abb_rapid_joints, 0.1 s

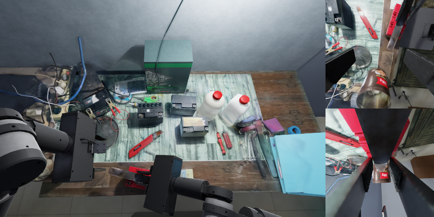R joints 160 -110 20 58 66 -57 -6, 423 146 127, 14 70 -70, -97 23 4, 27. L joints -160 -89 125 -72 -51 120 37, 490 258 237, 2 -18 -98, -100 -8 -1, 86. Camera 403 74 773, 41 -1 -91, -1 -100 1
T_ROB_R: MoveAbsJ [160.5,-110.2,20.1,57.6,65.9,-56.6,-5.6], vmax, fine, tool0;
T_ROB_R: g_MoveTo 27.1;
T_ROB_L: MoveAbsJ [-159.9,-89.3,125.4,-71.8,-51.4,119.7,37.2], vmax, fine, tool0;
T_ROB_L: g_MoveTo 86.0;

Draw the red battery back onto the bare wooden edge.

T_ROB_R: MoveAbsJ [162.9,-113.6,15.9,53.0,66.2,-52.3,-3.2], vmax, fine, tool0;
T_ROB_R: g_MoveTo 0.0;
T_ROB_L: MoveAbsJ [-159.8,-89.6,125.6,-71.8,-51.4,119.6,37.3], vmax, fine, tool0;
